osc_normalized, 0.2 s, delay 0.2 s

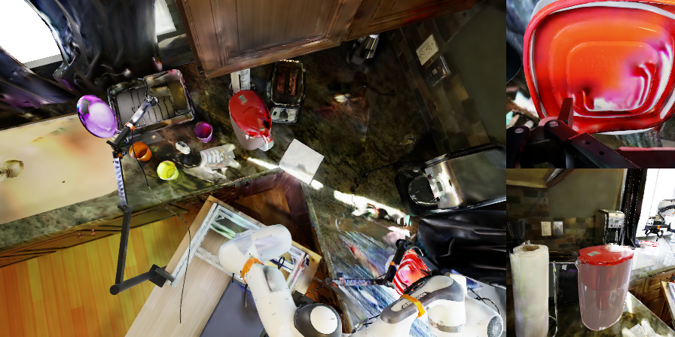R 200 -578 125, 14 26 -96, -88 47 0, 88. Camera 37 39 1354, 18 10 -98, 50 -86 1

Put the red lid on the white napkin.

[0.011, -0.002, -0.031, 0.010, -0.002, 0.021, -1.00]
